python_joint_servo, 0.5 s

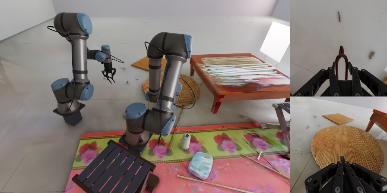R joints -85 -130 -138 44 107 -26, 541 -297 126, 68 35 -65, 56 -82 14, 0. L joints -73 -112 -119 -41 90 -39, 518 312 113, -1 0 -100, 83 -56 -1, 47. Camera -538 -625 908, 71 37 -60, 46 -89 0
right.servo_j([-1.487, -2.267, -2.417, 0.770, 1.870, -0.459])
right.gripper.move(0.000)
left.servo_j([-1.271, -1.959, -2.072, -0.715, 1.567, -0.680])
left.gripper.move(0.047)

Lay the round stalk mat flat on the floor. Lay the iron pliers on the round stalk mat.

right.servo_j([-1.083, -2.441, -2.546, 1.037, 1.422, -0.797])
left.gripper.move(0.007)
